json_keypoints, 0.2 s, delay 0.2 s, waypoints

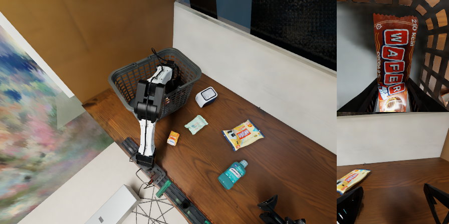R 242 -268 181, 99 -7 -8, -7 -100 -2, 97. L 367 434 99, 15 -4 -99, -17 -99 1, 41. Camera -44 64 819, 38 36 -85, 69 -72 0
{"right": {"points": [122.2, -259.9, 190.3, 245.7, -209.9, 182.1, 237.5, -326.2, 180.1]}, "left": {"points": [348.8, 438.0, 217.8, 362.2, 403.4, 99.6, 372.5, 463.9, 99.0]}}

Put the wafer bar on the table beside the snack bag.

{"right": {"points": [122.2, -259.9, 190.6, 245.6, -209.9, 182.5, 237.5, -326.2, 180.6]}, "left": {"points": [349.1, 440.6, 224.3, 362.7, 406.6, 106.2, 372.7, 465.3, 105.5]}}
